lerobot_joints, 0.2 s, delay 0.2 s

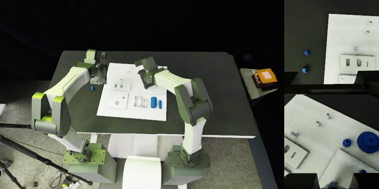R joints 28 107 72 -17 0 0, 395 -41 55, 54 28 -79, 47 -88 0, 13. L joints -9 90 68 -35 -6 -8, 362 201 112, 55 1 -84, 1 -100 0, 31. Camera -172 -42 878, 52 3 -85, 3 -100 -1
{"right_j1.pos": 27.7, "right_j2.pos": 107.3, "right_j3.pos": 72.2, "right_j4.pos": -17.3, "right_j5.pos": 0.1, "right_j6.pos": 0.1, "right_grip.pos": 17, "left_j1.pos": -9.4, "left_j2.pos": 90.1, "left_j3.pos": 67.9, "left_j4.pos": -35.0, "left_j5.pos": -5.6, "left_j6.pos": -8.2, "left_grip.pos": 42}

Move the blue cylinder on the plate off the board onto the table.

{"right_j1.pos": 22.2, "right_j2.pos": 98.5, "right_j3.pos": 67.2, "right_j4.pos": -19.0, "right_j5.pos": 1.6, "right_j6.pos": 1.7, "right_grip.pos": 0, "left_j1.pos": -9.4, "left_j2.pos": 90.1, "left_j3.pos": 67.9, "left_j4.pos": -35.0, "left_j5.pos": -5.6, "left_j6.pos": -8.2, "left_grip.pos": 41}
